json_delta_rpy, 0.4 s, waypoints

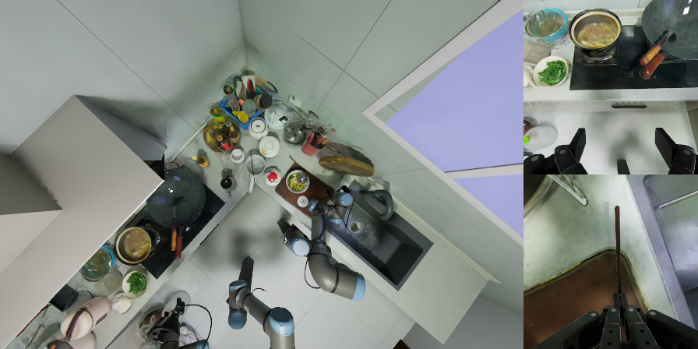R 28 -720 54, -3 -9 -100, -95 31 0, 4. L 370 358 413, 48 2 -88, 0 -100 -2, 87. Camera 418 -394 1453, 7 -7 -100, -74 -67 0

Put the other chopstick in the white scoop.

{"right": {"position": {"x": 97.5, "y": 83.7, "z": 85.3}, "rotation": {"roll": 0.3, "pitch": 0.1, "yaw": 24.3}, "grip": 0.00}, "left": {"grip": 1.00}}
